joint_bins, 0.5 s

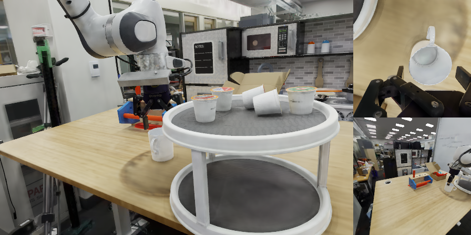R joints 10 12 -10 -130 3 143 -17, 534 -8 86, -1 -1 -100, -23 97 0, 88. Camera -17 -419 310, 81 52 -27, 52 -85 -9

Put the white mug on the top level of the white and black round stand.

127 136 129 128 131 136 126 254
